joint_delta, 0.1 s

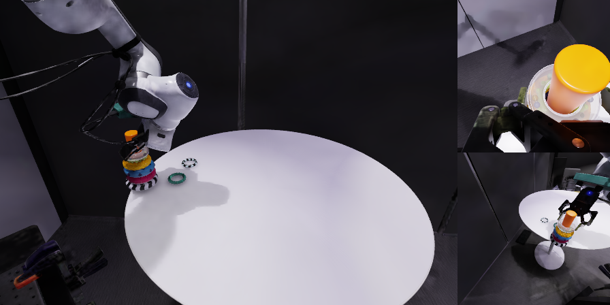R joints -5 27 18 -121 51 130 47, 501 256 123, -20 67 -71, 96 28 0, 87. Camera 205 -498 539, 59 64 -49, 72 -69 -2

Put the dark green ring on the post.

R497481499496496484510501
